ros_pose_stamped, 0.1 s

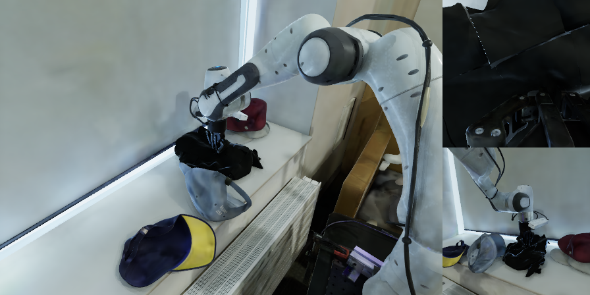R 639 -309 42, 0 0 -100, -89 46 0, 13. Camera 202 462 661, 40 -73 -55, -88 -48 0
pose: {position: {x: 0.6391, y: -0.3090, z: 0.0424}, orientation: {x: -0.521, y: 0.853, z: 0.001, w: 0.001}}
gripper: {position: 0.0134}

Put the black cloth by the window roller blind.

pose: {position: {x: 0.6387, y: -0.3088, z: 0.0422}, orientation: {x: -0.521, y: 0.854, z: 0.002, w: 0.000}}
gripper: {position: 0.0000}
